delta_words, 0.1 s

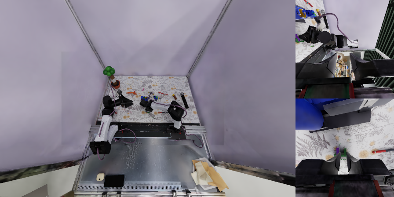R 17 940 397, 7 88 46, 98 3 -20, 23. L -142 671 349, 93 4 36, 6 -100 -5, 46. Camera 972, 0 87 50, 100 0 0

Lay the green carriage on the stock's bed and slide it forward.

R right 4 down 6 away 7 tipright 2 close 1 L right 0 close 1
